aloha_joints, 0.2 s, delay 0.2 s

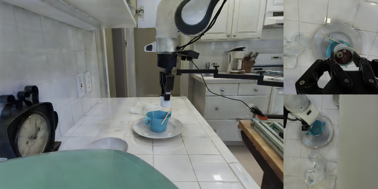R joints -7 -1 1 -141 1 142 -24, 480 -50 149, 2 1 -100, -30 95 0, 50. Camera 436 578 322, 21 -94 -25, -98 -21 -3
[-0.130, -0.012, 0.021, -2.456, 0.014, 2.475, -0.427, 0.57]

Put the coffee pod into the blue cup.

[-0.113, 0.095, 0.028, -2.358, -0.023, 2.462, -0.303, 0.11]
